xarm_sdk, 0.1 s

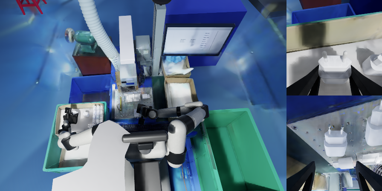R 362 -33 69, 47 -16 -87, 31 95 0, 59. L 408 548 -35, 81 -17 -57, -21 -98 0, 40. Camera -178 18 1226, 50 -3 -87, -7 -100 0
right.set_servo_cartesian([361.9, -32.5, 68.9, -179.8, 29.9, 162.2])
right.set_gripper_position(556)
left.set_servo_cartesian([408.2, 547.5, -35.3, 179.6, -55.6, -11.7])
left.set_gripper_position(381)

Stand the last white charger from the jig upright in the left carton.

right.set_servo_cartesian([363.1, -32.8, 66.0, -179.9, 29.5, 162.2])
right.set_gripper_position(565)
left.set_servo_cartesian([408.5, 547.4, -37.9, 179.6, -55.5, -11.7])
left.set_gripper_position(322)
